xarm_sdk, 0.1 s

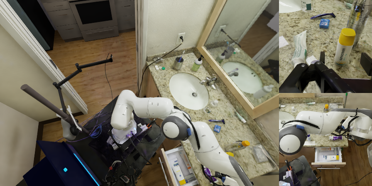R 654 193 114, -27 85 -45, 95 31 3, 65. Camera 296 -186 996, -35 39 -85, 74 67 0
arm.set_servo_cartesian([653.8, 192.6, 114.2, 175.8, -63.3, 112.0])
arm.set_gripper_position(626)

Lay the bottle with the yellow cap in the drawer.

arm.set_servo_cartesian([663.3, 202.1, 98.8, 179.8, -64.7, 108.8])
arm.set_gripper_position(632)
